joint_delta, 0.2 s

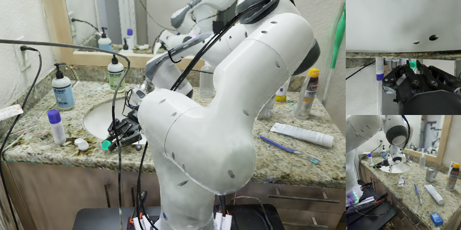R joints 123 -59 -122 -129 5 113 -130, 319 224 20, -66 68 -31, -72 -70 1, 30. Camera -402 46 577, 85 -3 -53, -3 -100 0

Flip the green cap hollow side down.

R503501499498501504501471
